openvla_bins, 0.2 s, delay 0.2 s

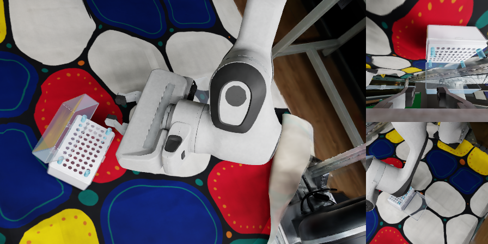R -119 -22 703, -96 -21 18, -28 81 -52, 35. Camera 761, 40 -39 -83

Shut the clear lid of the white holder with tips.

110 116 119 120 149 116 119
